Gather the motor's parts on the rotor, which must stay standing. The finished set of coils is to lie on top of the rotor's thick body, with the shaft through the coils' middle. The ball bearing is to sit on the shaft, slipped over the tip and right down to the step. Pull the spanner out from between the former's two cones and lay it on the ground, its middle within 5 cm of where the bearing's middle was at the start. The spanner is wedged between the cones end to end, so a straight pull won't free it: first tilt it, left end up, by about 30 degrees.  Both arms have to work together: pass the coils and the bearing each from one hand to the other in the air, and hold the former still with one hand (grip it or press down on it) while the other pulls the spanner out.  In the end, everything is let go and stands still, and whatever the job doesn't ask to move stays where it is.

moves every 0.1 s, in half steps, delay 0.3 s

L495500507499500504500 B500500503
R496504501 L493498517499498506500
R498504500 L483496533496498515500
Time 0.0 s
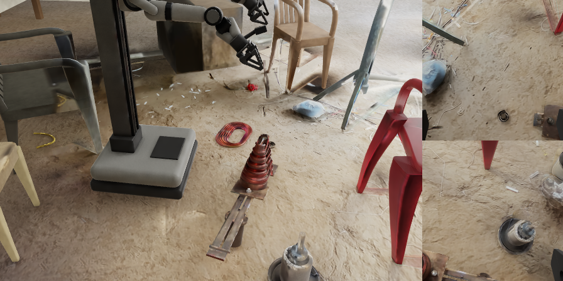C534 R547641571570567477488479403089e433586599 L570638710575566501483521404089e453585718

L475494548495496521500
L466494566492496530500
L462494569491496534500
L465486576493494531500
L467482574493494531500
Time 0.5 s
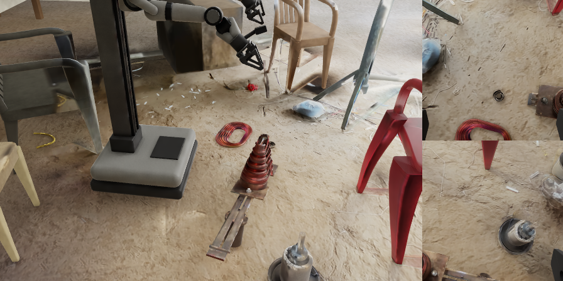C534 R547641571570567477488479403089e433586599 L563641717562578499482513402089e453584722

L469486563492496530500
L475488561494496525500
L483492545497498517500
L489494534498498510500
L497494517
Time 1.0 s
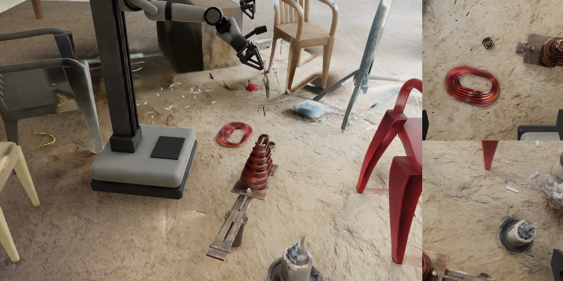C534 R547641571570567477488479403089e433586599 L554639732538592495484501401089e457578731

L500494510
L503494506
L503494506
L503494506
L503494506
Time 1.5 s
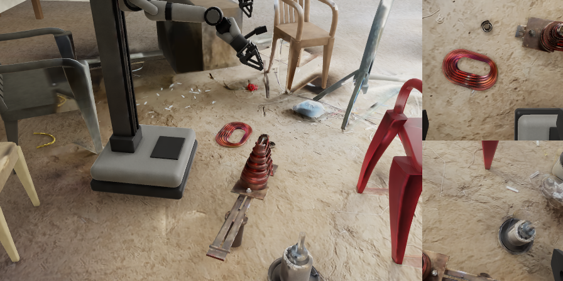C534 R547641571570567477489479403089e433586599 L552639736533594494485499401089e458575734

L503494504
L502496502
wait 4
L497504509502506502500
L495510517503512506500
L489522536506522511500
L487528549506532513500
L481532576511542517500
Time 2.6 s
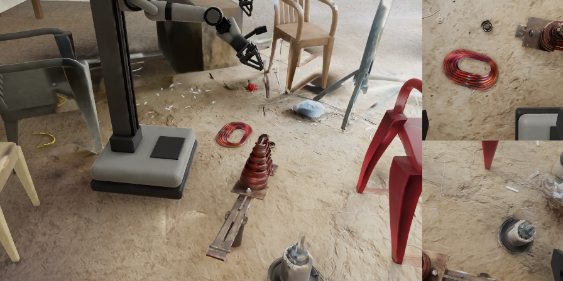C534 R547641571570567477489479403089e433586599 L551639738532595494482499402089e460572737

L478532590513548518500
L466528592511552517500
L461522587506554515500
L444520584506556515500
L433520579504556516500
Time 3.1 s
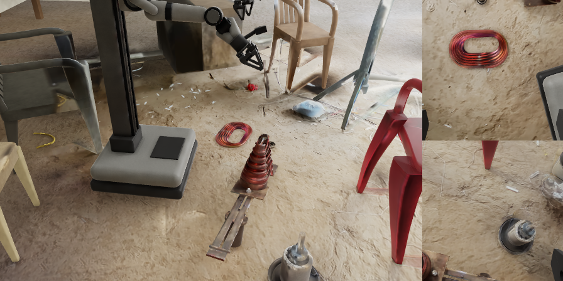C534 R547641571570567477489479403089e433586599 L546648752514598488447498415089e463559747

L420516573502556512500
L402518574502556512500
L383514571502556512500
L384504560499558506500
L381496555498556502500
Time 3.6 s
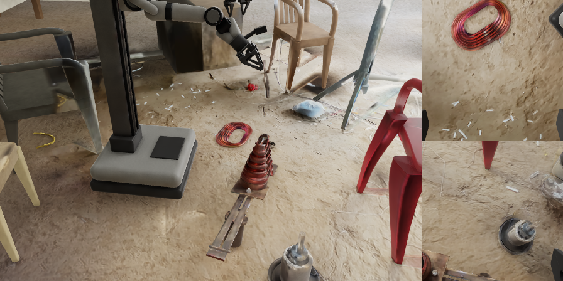C534 R547641571570567477489479403089e433586599 L532651771500599486414493450089e459549756

L375492554498552498500
L371486544497548496500
L371480542497546494500
L388480534497540494500
L403482529499534494500
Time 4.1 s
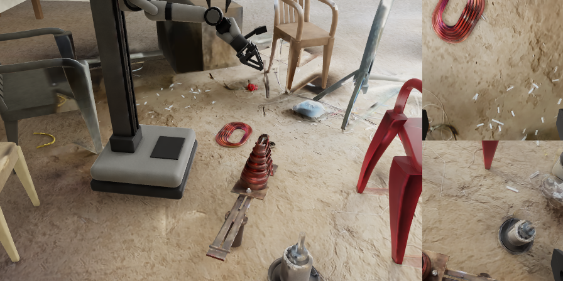C534 R547641571570567477489479403089e433586599 L505648783495599486400494496089e450537765

L431488515497524496500
L449494508498516498500
L474500500498508498500
L479504497
L487506492
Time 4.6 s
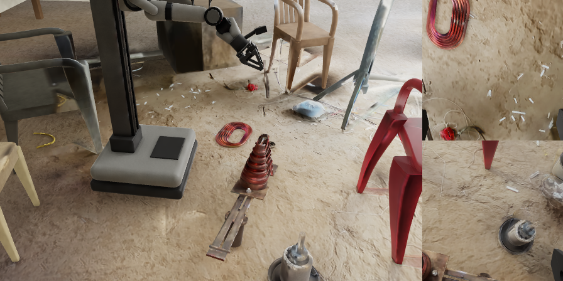C534 R547641571570567477489479403089e433586599 L487643790498599486402501520089e448525768

L489506492
L489506492
L489506494
L489504496
L493504497
hold
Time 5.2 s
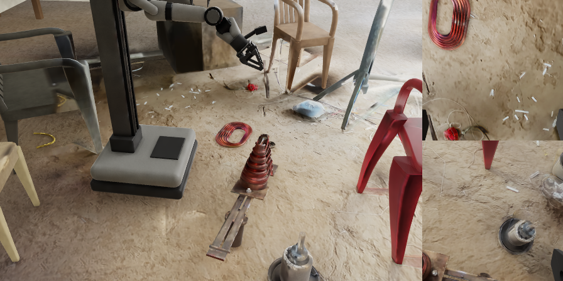C534 R547641571570567477489479403089e433586599 L485643790497599485402501522089e448525768

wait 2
B505500497
B510501495
B515501492
B518501492
B519501491
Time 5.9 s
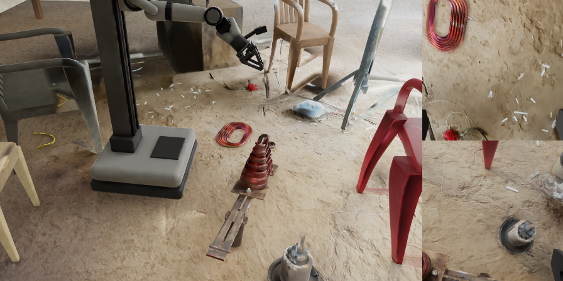C534 R547641571570567477488479403089e434586599 L485644789497599485403500522089e449525767

B519501491
B519501491
B519502491
B519502492
B519502492
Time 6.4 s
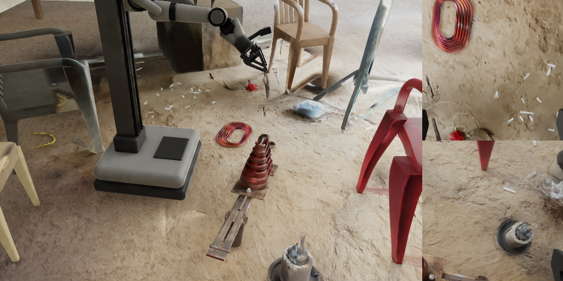C534 R551641567570567475486479403089e438586598 L493644787496599485403500524089e456525766

B519502492
B519501491
B519501491
B519501491
B519501491
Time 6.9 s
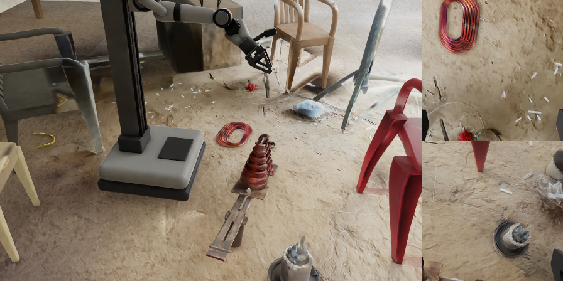C534 R555641563569567474484479404089e443586596 L502644784496599485404500527089e465525764

B519501491
B519501491
B519501492
B519501492
B519501492
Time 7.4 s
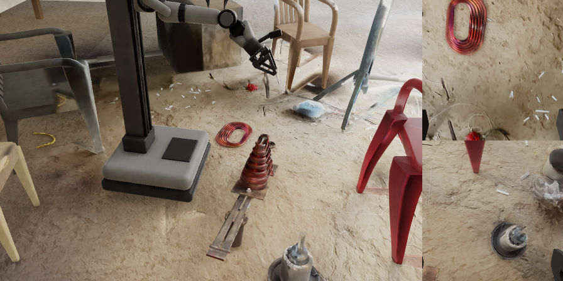C534 R558641559569567472482479404089e447586595 L511644781496599485404500529089e473525762

B519501491
B519501491
B519501491
B520500491
B520500491
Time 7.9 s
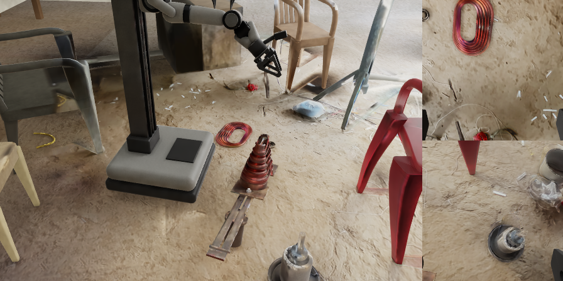C534 R562641556568567471480479404089e452586594 L519644779495599485405500531089e481525760

B520500492
B519500492
B519500491
B519500491
B519500491
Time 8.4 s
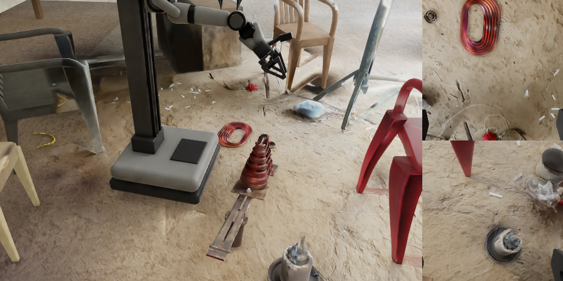C534 R566641552567567469478479405089e456586592 L528644776495599485406500533089e490525758

B519500491
B519500492
B519500492
B519500492
B520500491
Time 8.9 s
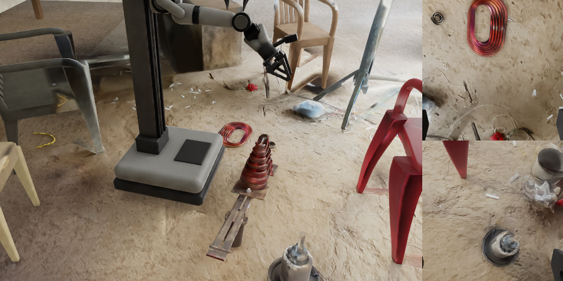C534 R569641547567567468476479405089e461586590 L537644772495599486406500535089e498525756

B520500491
B520500491
B519500491
B519500492
B519500491
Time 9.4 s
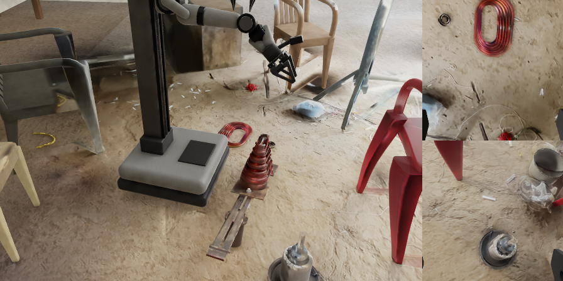C534 R573641543566567466473479406089e465586589 L545644768494599486407500537089e506525753

B519500491
B519501491
B519501491
B519501492
B515500494
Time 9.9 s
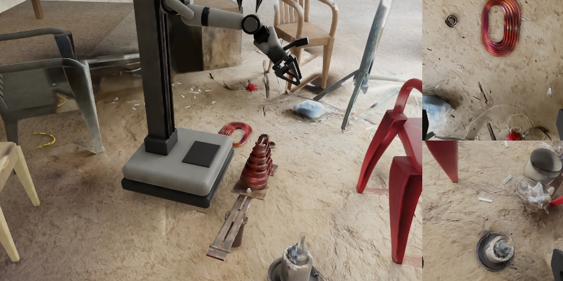C534 R576641539565567465471479407089e469586587 L554644765494599486408500539089e514525750

B510499497
B505499499
hold
hold
hold
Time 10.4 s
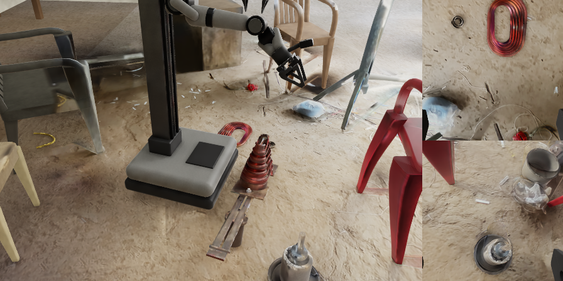C534 R579641536565567464470479407089e473586585 L559644762494599486409500541089e519525748

R500512500e498514501 L500512500e500512500
R500526500e498528501 L500526500e500526500
R500538500e500538500 L498540501e500538500
R500542500e499542498 L498542501e500540500
R502542499e499548498 L499544503e502542499
R502542499e500548500 L499544503e500542500
R502542499e498546501 L500542500e500542500
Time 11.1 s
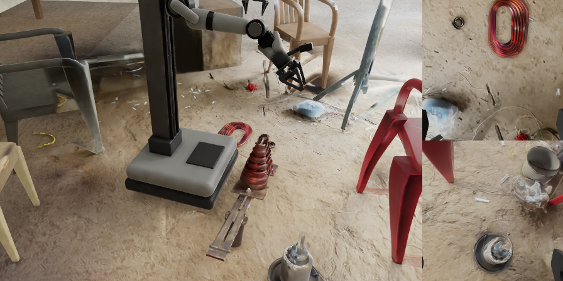C534 R578646536564568464470479407089e473590585 L560649762494599486409500541089e520530748

R503540501e500546500 L503542501e500542500
R503540501e500546500 L503542501e500542500
R503538501e500544500 L500544500e500544500
R504538501e500544500 L499544503e500544500
R504538499e500544500 L501544504e500544500
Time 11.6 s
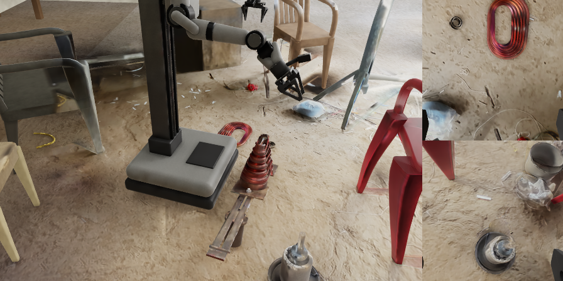C534 R578655536564567464470479407089e473599585 L559657762494599485409500541089e520538748

R502540499e500546500 L502544506e500544500
R503540501e500546500 L499544504e501544502
R503540501e500546500 L499544503e501544502
R504538499e500546500 L497544503e500544500
R504538499e500546500 L499544503e500542500
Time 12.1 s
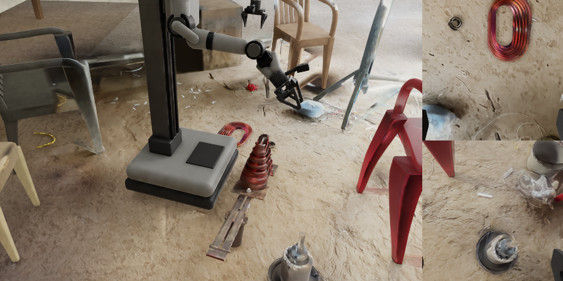C534 R578664536564567464470479407089e473608585 L559666761494599485409500541089e520547748

R504538501e500544500 L503542501e500542500
R503540501e500544500 L503542501e501542502
R502540499e500544500 L501544502e501542502
R502542499e500546500 L499544503e500544500
R503542501e500546500 L497544503e500542500
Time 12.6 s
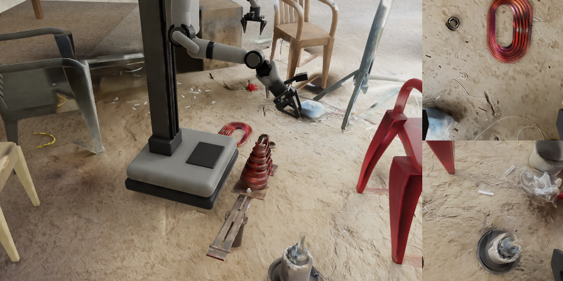C534 R579673536564567464470479407089e473617585 L559675762494599485409500541089e520556748

R503542501e500546500 L501542502e500542500
R502540499e500546500 L503542501e500542500
R502540499e500546500 L503544501e500544500
R503540501e500544500 L501544502e501544502
R503540501e500544500 L499546503e501544502
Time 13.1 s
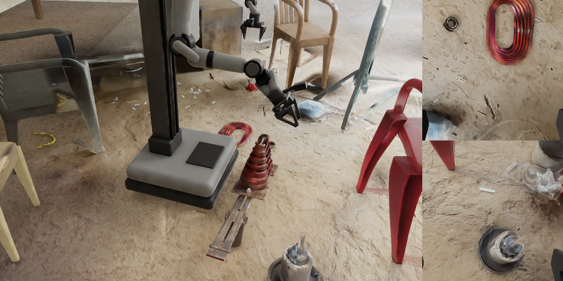C534 R579681536564567464470479407089e473625585 L559684762494599486409500541089e520565748

R502540499e500544500 L498546505e501544502
R502540499e500546500 L498544505e500542500
R502540499e500546500 L499542503e500540500
R504540501e500546500 L501542502e502540499
R504540501e500546500 L502542499e500542500
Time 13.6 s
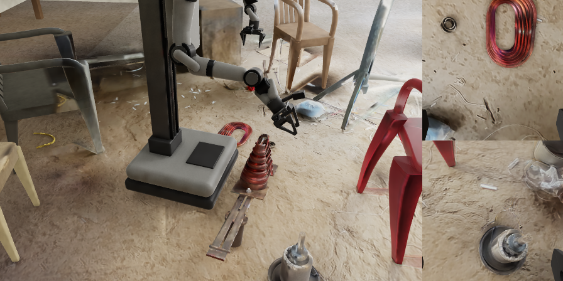C534 R579690536564567464470479407089e473634585 L559693762494599486409500541089e520574748

R503540501e500544500 L503542501e500542500
R502540499e500544500 L503542501e500542500
R502540499e500544500 L500544500e500542500
R502542499e500546500 L499544503e500544500
R503542501e500546500 L501544502e500544500
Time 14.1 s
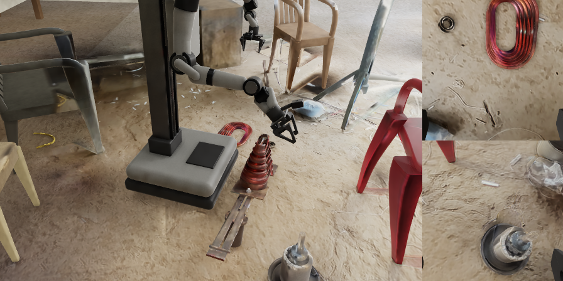C534 R579699536564567464470479407089e473643585 L559701762494599485409500541089e520582748

R503542501e500546500 L501544502e501544502
R502542499e500546500 L501544504e501544502
R502540499e500546500 L499546504e501544502
R503540501e500544500 L499544504e500544500
R503540501e500544500 L499542503e500542500
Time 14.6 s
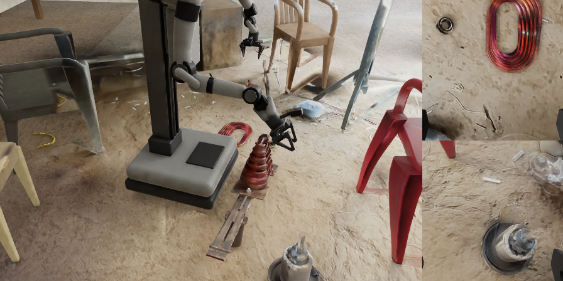C534 R579708536564567464470479407089e473652585 L559710762494599485409500541089e520591748

R502542499e500544500 L501542502e500542500
R502542499e500546500 L502544499e500542500
R500544500e500546500 L500544500e500544500
R501544502e500546500 L499544503e500544500
R503542501e500544500 L501544502e501544502
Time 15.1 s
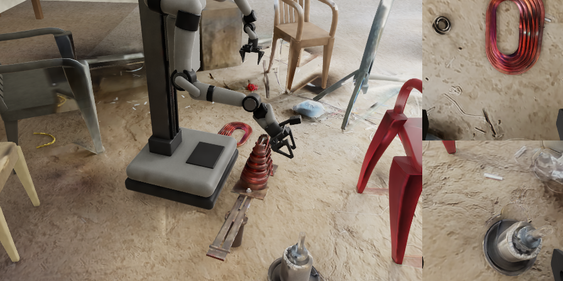C534 R579716536565567464470479407089e473660585 L559719762494599485409500541089e520600748

R502542499e500544500 L501544504e501544502
R502542499e500546500 L498544505e501544502
R500544500e500546500 L498544505e500544500
R500544500e500546500 L501544502e500542500
R502542499e500544500 L503542501e500542500
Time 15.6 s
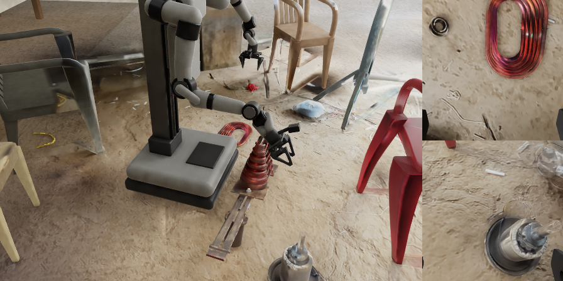C534 R579725536565567464470479407089e473669585 L559728762493599486409500541089e520608748

R502542499e500544500 L500544500e500544500
R503542501e500546500 L500544500e500544500
R501542502e500546500 L501544502e501544502
R500532500e500534500 L501532504e501532502
R502518499e500520500 L499520504e501520502
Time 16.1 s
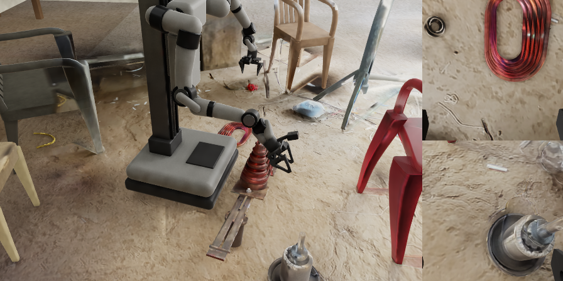C534 R579734536565567464470479407089e473677585 L559736761494599485409500541089e520616748

R502508499e500512500 L499510504e500510500
R502506499e499512498 L501506504e502506499
R500508500e499512498 L501506504e502506499
R500510500e499512498 L503506503e502506499
R503506501e500510500 L503506501e502506499
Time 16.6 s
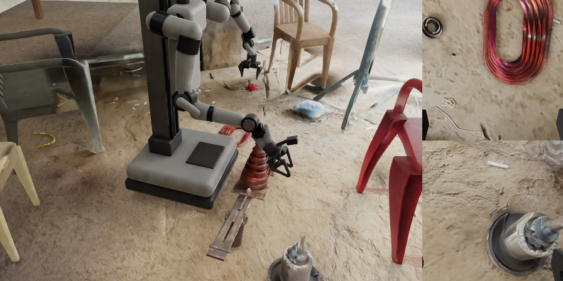C534 R579737536564567464470479407089e473682585 L559741762493599485409500541089e519622748

R503506501e500510500 L503506501e502506499
R500506500e499512498 L503506501e502506499
R500508500e499514498 L499508504e502506499
R502510499e500514500 L499508504e500508500
R503506501e500510500 L502506506e500506500
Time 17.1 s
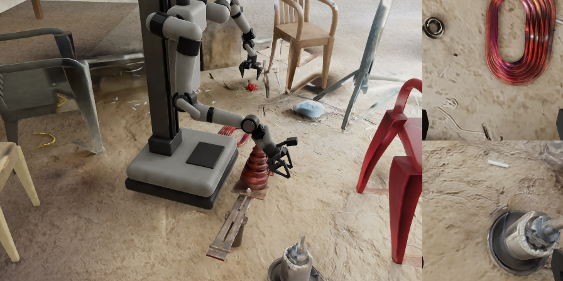C534 R578739536564567464470479407089e473683585 L559742761494599485409500541089e520623748

R501506502e499510498 L501506504e500506500
R500508500e499512498 L499506504e502506499
R502508499e499514498 L499508504e502508499
R502508499e499512498 L499508504e500506500
Re500508500 L501502504e501502502
Re500506500 Le501500502
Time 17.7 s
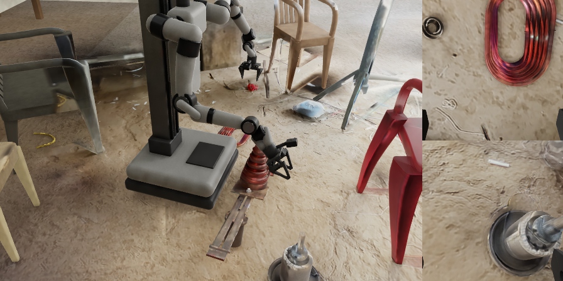C534 R579741536565567464470479407089e473684585 L559743761494599485409500541089e520624748

Re499506498 Le502500499
Re499506498 Le500500500
hold
hold
hold
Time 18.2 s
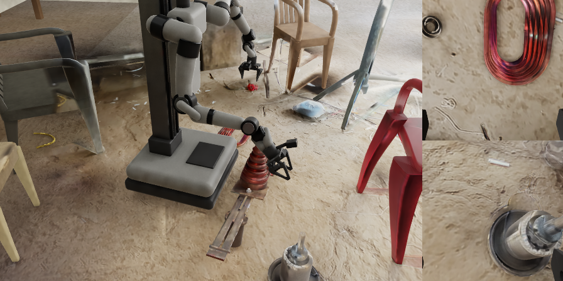C534 R579741536565567464470479407089e473685585 L559744762494599486409500541089e520625748

L497504499
L497504499
L497504499
hold
hold
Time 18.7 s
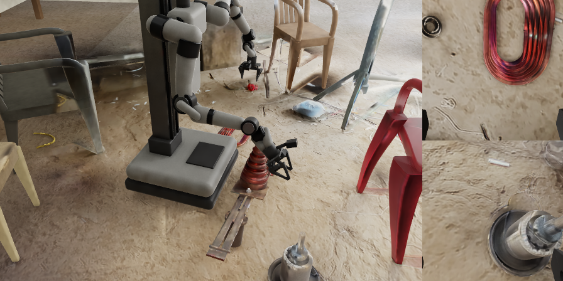C534 R579741536565567464470479407089e473685585 L559743762493599486409500541089e520625748

hold
R500516500e500518500 L502516499e500516500
R500530500e500532500 L502530499e500530500
R500542500e500542500 L502542499e500542500
R500544500e500544500 L501546502e500546500
R500544500e500544500 L500546500e500546500
R500544500e500544500 L501546502e500546500
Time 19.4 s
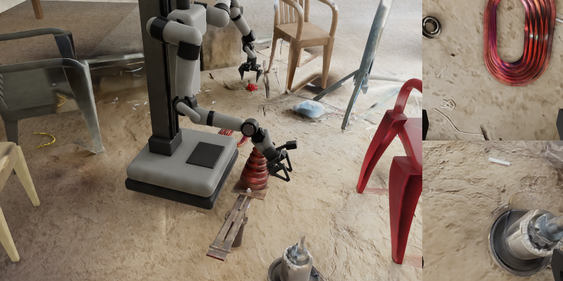C534 R579744536565567464470479407089e473689585 L559747762493599486409500541089e520628748

R500544500e500546500 L501546504e500546500
R500546500e500546500 L503546503e500546500
R501544502e500546500 L501546504e500546500
R501544502e500544500 L501546502e500546500
R502544499e500544500 L501546504e500546500
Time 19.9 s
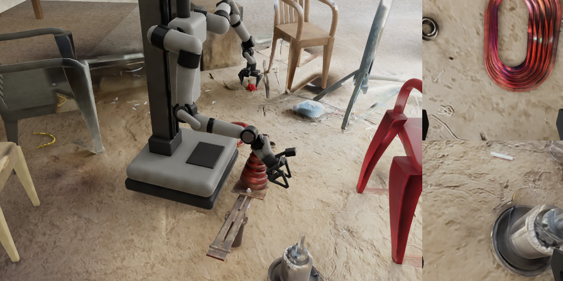C534 R579753536565567464470479407089e473697585 L559755761494599485409500540089e520636748

R500544500e500546500 L499546504e500546500
R500544500e500546500 L499546504e501546502
R500544500e500546500 L501546502e501546502
R503542501e500544500 L499546503e500546500
R503544501e500544500 L501546502e500544500
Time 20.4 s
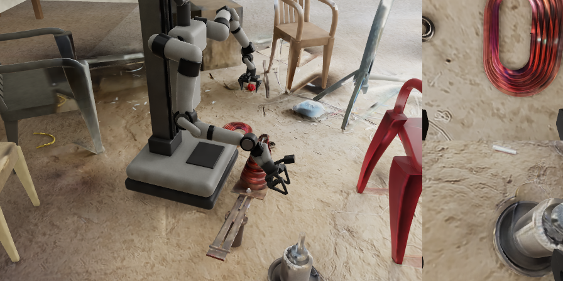C534 R579762536565567464470479407089e473706585 L559764761494599485409500540089e520645748

R502544499e500544500 L503544501e500544500
R500544500e500546500 L503544501e500544500
R500544500e500546500 L503544501e500544500
R500546500e500546500 L503544501e500544500
R501544502e500544500 L501546502e500544500
